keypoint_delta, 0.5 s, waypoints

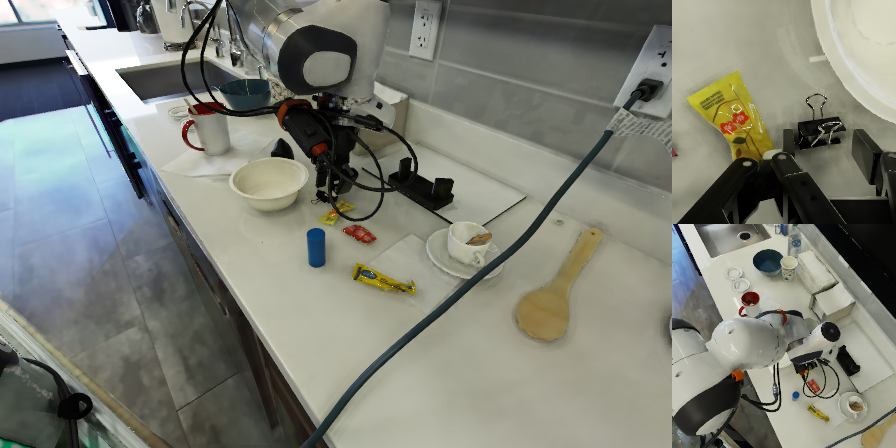R -19 373 559, -17 98 9, -49 -17 86, 43. Camera 393, 0 64 77, 100 0 0

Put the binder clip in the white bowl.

R500500499496500505501501497
